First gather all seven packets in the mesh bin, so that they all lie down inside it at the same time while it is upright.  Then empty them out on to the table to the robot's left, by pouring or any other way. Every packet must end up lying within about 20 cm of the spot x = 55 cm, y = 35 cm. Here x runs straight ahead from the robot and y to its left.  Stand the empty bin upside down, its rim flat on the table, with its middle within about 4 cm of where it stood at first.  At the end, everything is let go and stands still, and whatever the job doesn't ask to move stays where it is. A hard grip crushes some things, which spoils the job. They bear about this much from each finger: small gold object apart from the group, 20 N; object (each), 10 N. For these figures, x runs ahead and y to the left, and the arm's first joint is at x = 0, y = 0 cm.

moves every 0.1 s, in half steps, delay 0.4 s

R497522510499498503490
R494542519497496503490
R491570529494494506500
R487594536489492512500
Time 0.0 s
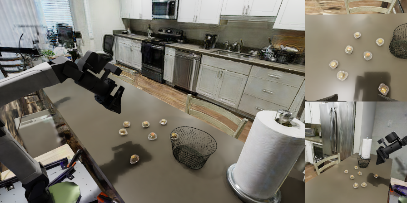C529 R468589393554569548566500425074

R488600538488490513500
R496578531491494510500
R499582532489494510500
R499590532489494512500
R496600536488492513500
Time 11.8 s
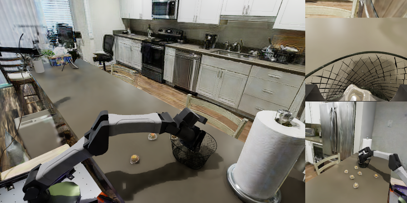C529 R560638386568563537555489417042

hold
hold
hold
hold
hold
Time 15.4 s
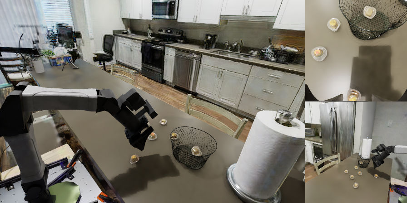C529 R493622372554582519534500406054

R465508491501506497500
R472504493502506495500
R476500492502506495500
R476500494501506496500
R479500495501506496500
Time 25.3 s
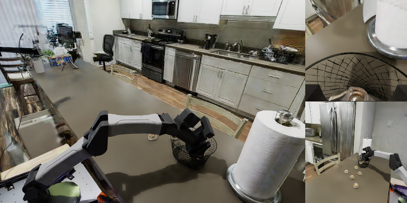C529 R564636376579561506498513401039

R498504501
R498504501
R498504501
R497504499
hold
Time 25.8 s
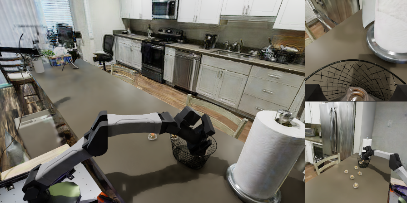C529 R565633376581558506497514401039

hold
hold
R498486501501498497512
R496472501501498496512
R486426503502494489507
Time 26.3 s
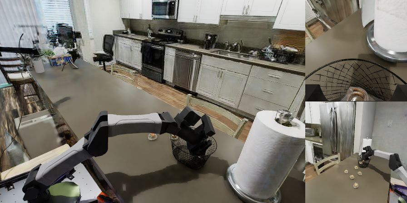C529 R565634376581559506496514401039

R476382504502492482500
R453354512498476484500
R465356515500478481500
R452356519494466483500
R434392524490460495500
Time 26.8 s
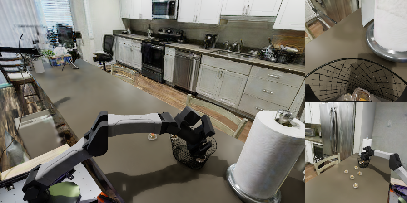C529 R564634376580560505496514401051

R415426528483452506500
R424454525484460510500
R415466530484460514500
R405470536483458517500
R416468532486464514500
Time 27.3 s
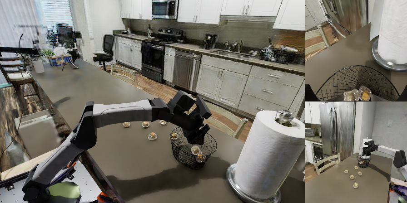C529 R557612377582554517513511401051

R408458535487462511500
R404448534486460509500
R412446527489464506500
R407454531488462508500
R401466533489462510500
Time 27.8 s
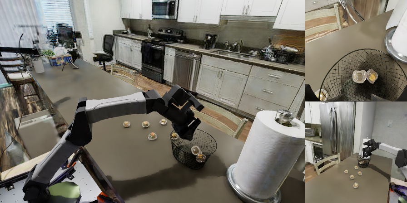C529 R546614382571566526529506405051

R408476528489466512500
R403488532489466510500
R401494533490466508500
R396500535492464507500
R423486528496472501500
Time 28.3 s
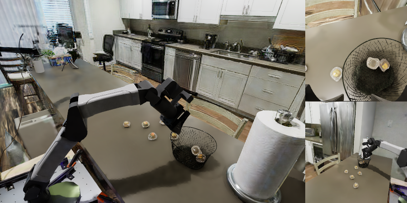C529 R531611388558574534549502413051

R434490530499474498500
R439500530499474496500
R434510534499474496500
R449502535502476493500
R470498534505482490500
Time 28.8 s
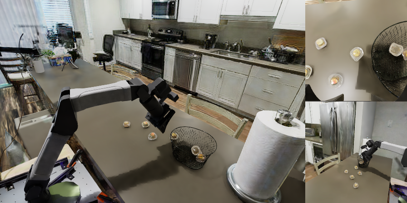C529 R516615394545581537561502421051

R489494527508488487500
R495496523507492485500
R497494520508492487500
R495490521508492487500
R497482520507494485500
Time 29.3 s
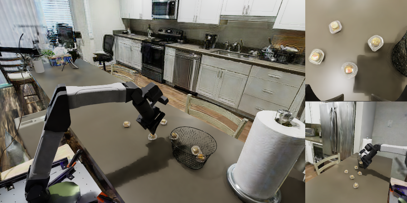C529 R505624399536585538569503428051

R496480518508494487500
R497478516508494487500
R497478516508496487500
R496480514506496487500
R496476512507496489500
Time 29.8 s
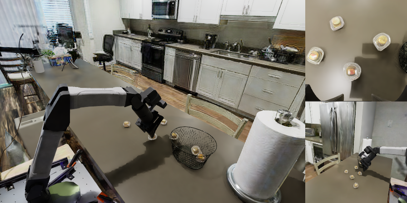C529 R504629401536585539571503429051

R497472510506496487500
R498470507507496489500
R496470506507498489500
R496468506507498489500
R496468506505498490500
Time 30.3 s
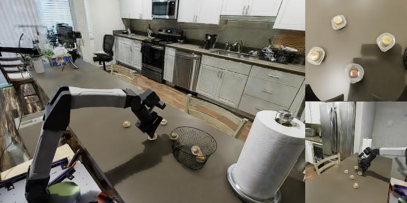C529 R504631402536584540571502430051

R498470507506498492500
R502478506504498492500
R501492504
hold
R497510499
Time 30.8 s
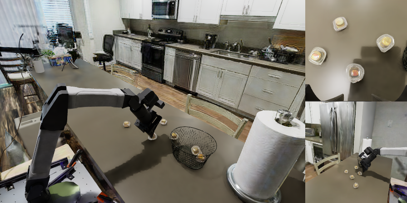C529 R503629402538583541572502430051

R497510497
R499508498
R499506498
R499504498
R499504498
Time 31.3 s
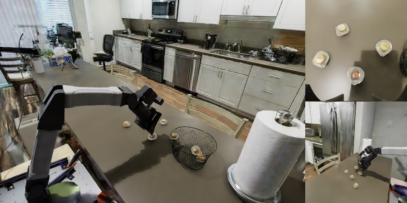C529 R504627403541581543572501431051

R499504498
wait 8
R510526511501500502507
R519542523501500502507
R525556529
R523548528
R523536528
R525522527504500494500
R528518526504502494500
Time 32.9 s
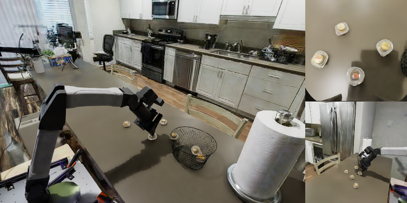C529 R504630404540581542572501431059

R526520525504502494500
R523520524
R523514524505502496500
R523510524505502496500
R523510524505502496500
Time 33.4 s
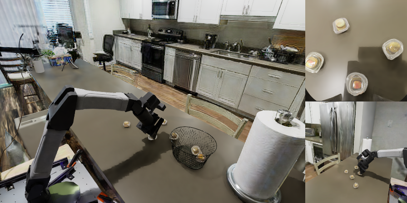C529 R506637407538582542573501432059

R523508524505502496500
R523500522506502494500
R520494520506502494500
R519490519506502494500
R517492517505502496500
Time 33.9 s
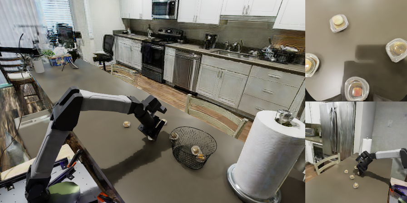C529 R507642408537583541573501432059

R517492517505502496500
R516492515505502496500
R511496513
R507498508
R504500505
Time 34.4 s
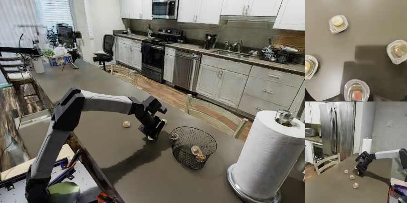C529 R508642409538583542573501432059

hold
hold
hold
R500498500500500500475
R500498500500500500475
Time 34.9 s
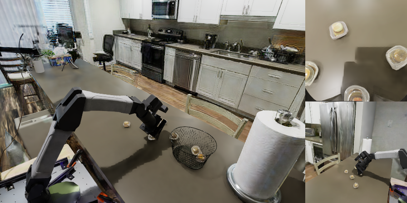C529 R510642411539581543573501432059

R500500500500500500488
hold
hold
hold
hold
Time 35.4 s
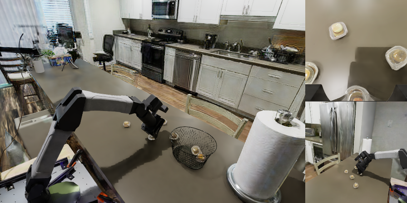C529 R510641411540581543573501431036

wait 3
R501478497
R501454497
R509412488
R513384478
R525376462498504501500
R529388443496508501500
R536416423499514496500
R543440412502518493500
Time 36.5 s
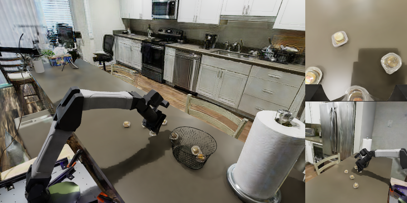C529 R513629413543579545573500431036

R546468416501518491500
R552468426504518488500
R557458439506516481500
R569462448507516478500
R577472447508518476500
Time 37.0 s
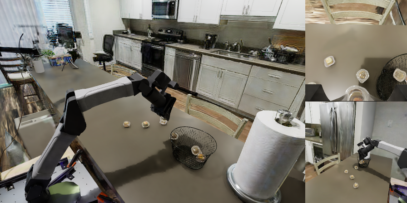C529 R525608404554571545566497425036

R584486444508520476500
R562498459505516485500
R555532463502514495500
R552558467501514502500
R557570465501514502500
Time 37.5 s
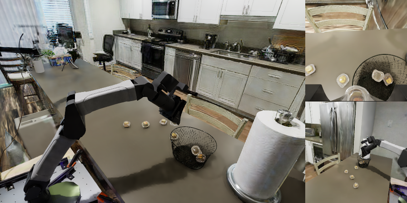C529 R537603392567562540556494417036

R543550472501512502500
R538552469499512503500
R533556473498510505500
R533560480498508505500
R527552482498506505500
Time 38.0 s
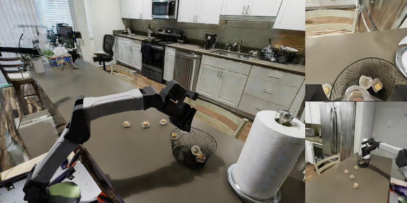C529 R546611387571561536549494413036

R519550483498506507500
R515538484498504505500
R514528486499504504500
R512526487
R507526485499502504500
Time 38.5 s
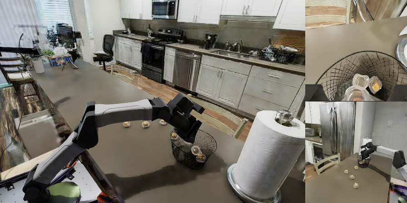C529 R551624384569566531546494411036

R505526485498502505500
R505526485498502505500
R504528488498502505500
R502526487498502507500
R502522487498502505500
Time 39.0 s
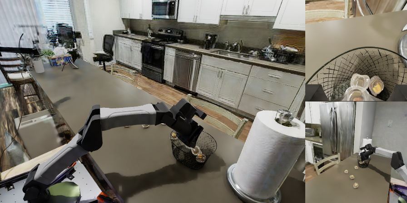C529 R553629384567567530545495411036

R502516487
R499512485
R499508485
R499508485
R499508485
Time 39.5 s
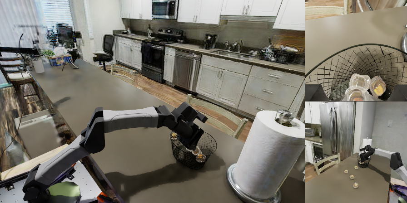C529 R554633384566569530545495411036

R499508485
R497508486
R496508489
R495506493
R496504499
R494504502
R496504501
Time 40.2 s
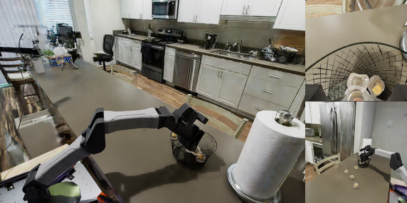C529 R555634382566569529544495411036

R496502501
R496502501
R497502503
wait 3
R499484498501500497512
R497470499502500495512
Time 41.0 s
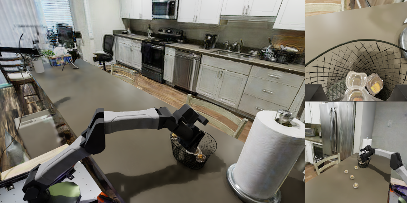C529 R554634381565570528544495410036

R492424501505500485508
R488374502508498474500
R478322514509486465500
R493322517510488462500
R503356516509490467500
R487372524507480472500
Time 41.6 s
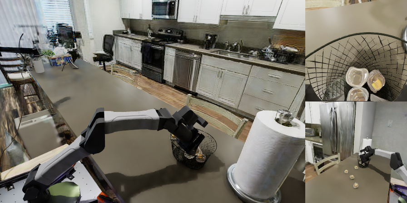C529 R552637381563572528544496410049

R456396543500466483500
R425392558497454486500
R406396570495450491500
R400410572496452495500
R406434565496456499500
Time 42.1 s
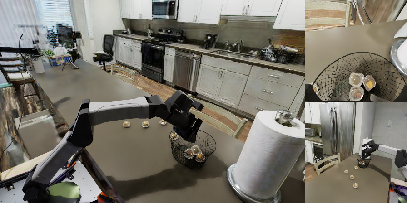C529 R549616382570563534549492413049

R410464558494462506500
R411480553491466512500
R409482554491466512500
R433470539496474506500
R436468540497476503500
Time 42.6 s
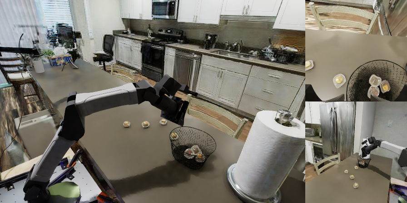C529 R535605393560564548569489428049

R434468542499476503500
R426476550498474505500
R438472541499478503500
R435480544498478505500
R435486544498480505500
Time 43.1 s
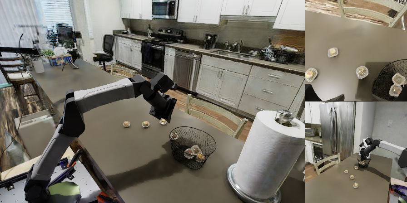C529 R521609403543573553582494443049

R433494549496478508500
R447490542499482504500
R450504543499484504500
R454518544499484503500
R453530547498484505500
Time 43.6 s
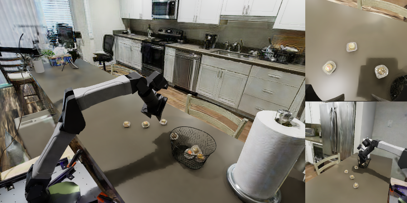C529 R509612412530579554589498454049

R464516541502486499500
R481504541506492494500
R495504534509496490500
R501496532511498488500
R506484530512500485500
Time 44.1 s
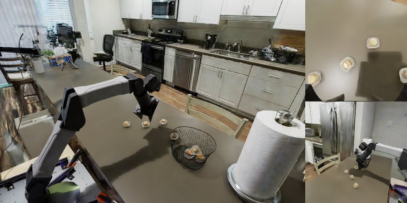C529 R499620418519584552592503462049

R507472531514500485500
R508466529514500485500
R507464525514502486500
R506466523512502487500
R506470521511502488500
